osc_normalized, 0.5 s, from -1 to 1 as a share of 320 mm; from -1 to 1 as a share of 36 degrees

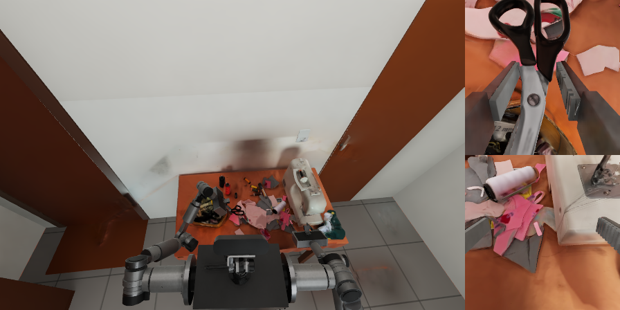R 309 -388 122, 78 3 -63, 5 -100 1, 92. L 414 29 102, -9 -51 -85, -96 -18 21, 31. Camera -113 31 1274, 65 -2 -76, -1 -100 1

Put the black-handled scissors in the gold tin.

[0.000, 0.000, 0.000, 0.000, 0.000, 0.000, -1.00, 0.024, 0.353, 0.007, -0.356, -0.287, -0.176, 0.80]
